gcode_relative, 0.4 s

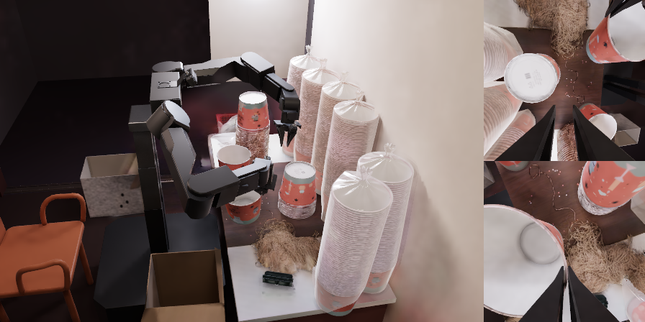R 336 -301 221, 7 33 -94, 94 -35 -5, 5. L 459 -122 321, -13 -24 -96, -99 1 13, 23. Camera 80 -1607 1277, 11 82 -56, 99 -13 0

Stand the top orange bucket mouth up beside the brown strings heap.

T1 G91 G1 X1.3 Y-2.9 Z-36.4 A-9.0 B3.2 C-0.3 S1.3
T2 G91 G1 X9.7 Y-10.4 Z-37.8 A2.0 B-0.3 C0.3 S24.8
